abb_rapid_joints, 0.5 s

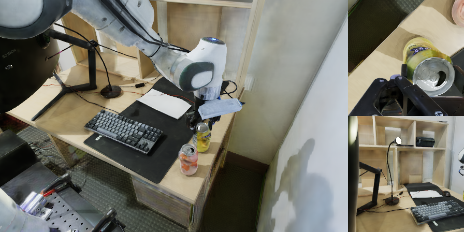R joints -21 30 -1 -107 2 136 -76, 594 -233 105, -1 0 -100, -78 62 1, 66. Camera 83 -451 629, 64 44 -64, 56 -83 -1
MoveAbsJ [-20.6,29.8,-0.8,-106.8,1.5,136.2,-75.6], vmax, fine, tool0;
g_MoveTo 65.8;

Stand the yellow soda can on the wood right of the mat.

MoveAbsJ [-20.8,30.7,-0.7,-105.7,2.2,136.2,-76.0], vmax, fine, tool0;
g_MoveTo 65.5;
